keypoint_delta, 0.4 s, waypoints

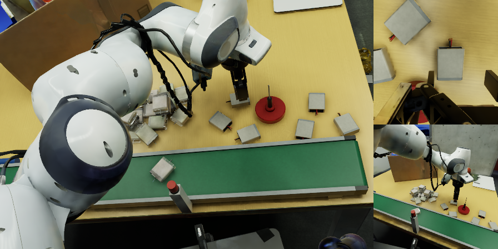R -38 822 604, 0 100 0, -10 0 99, 68. Camera 871, -19 84 52, 98 22 0

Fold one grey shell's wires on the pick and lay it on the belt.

R499503499498499495497500504
